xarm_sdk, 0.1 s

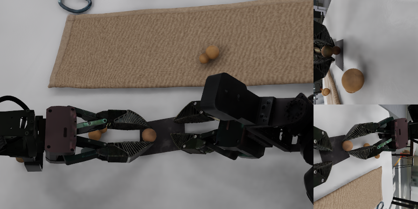R 396 88 10, 13 90 -41, 99 -14 1, 20. L 376 135 28, 19 -82 -54, 98 21 1, 23. Camera 149 -211 710, 35 41 -84, 14 -91 -39
right.set_servo_cartesian([395.7, 88.4, 10.0, 178.9, -65.9, 83.2])
right.set_gripper_position(175)
left.set_servo_cartesian([376.2, 135.3, 27.7, 178.6, 57.2, 101.2])
left.set_gripper_position(203)

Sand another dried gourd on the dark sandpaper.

right.set_servo_cartesian([392.0, 85.9, 1.2, 180.5, -64.8, 81.7])
right.set_gripper_position(169)
left.set_servo_cartesian([384.8, 136.9, 28.7, 178.2, 57.3, 101.0])
left.set_gripper_position(0)
